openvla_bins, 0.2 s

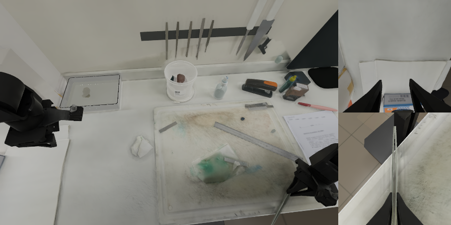R 377 244 463, -41 76 51, -71 -61 35, 6. L -305 64 395, -9 55 83, 23 83 -52, 42. Base. Camera 543, 1 -51 -86

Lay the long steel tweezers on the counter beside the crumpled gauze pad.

128 128 128 128 128 128 0 128 128 128 128 129 128 113 128 128 128
